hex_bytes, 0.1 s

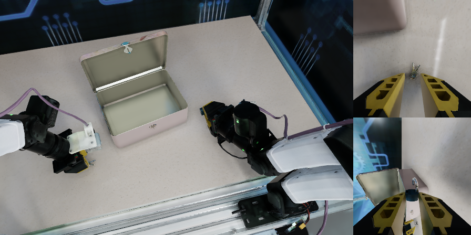R 87 622 424, -52 37 77, 24 93 -29, 23. L -266 674 296, 32 94 13, 35 1 -93, 29. Camera 702, 0 84 54, 100 0 0

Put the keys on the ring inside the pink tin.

800800800800800800FFF8027FC7FC7FA7FA801B10
